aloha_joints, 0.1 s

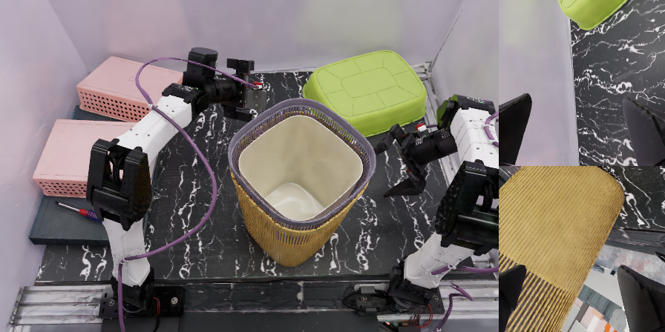R joints -18 95 76 -83 -39 20, 246 -260 177, 5 65 -76, -65 -56 -52, 92. L joints -22 111 93 -15 35 77, 493 37 218, 43 -79 -44, -66 6 -75, 92. Camera -193 23 952, 52 2 -85, -1 -100 -3
[-0.381, 1.935, 1.616, -0.254, 0.613, 1.341, 1.00, -0.314, 1.655, 1.325, -1.442, -0.689, 0.349, 1.00]

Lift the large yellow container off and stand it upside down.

[-0.281, 1.845, 1.686, -0.596, 0.584, 0.896, 1.00, -0.347, 1.708, 1.154, -1.505, -0.787, 0.567, 1.00]
